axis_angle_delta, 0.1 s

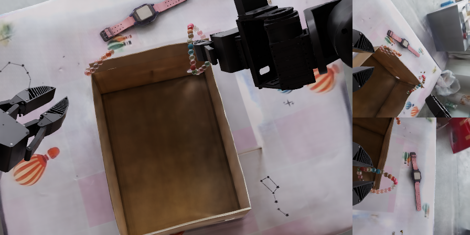R 482 -95 225, 50 24 -83, 17 -97 -17, 23. L 451 171 247, 48 -65 -59, -80 -59 0, 22. Camera 156 61 966, 28 -9 -96, -29 -96 0

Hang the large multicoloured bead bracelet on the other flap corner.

right position: -2.5 -1.8 1.1; rotation: 0.78 -0.13 0.61 0.3; gripper: 2.3
left position: 0.0 0.0 0.0; rotation: 0.61 0.44 0.66 0.1; gripper: 2.3
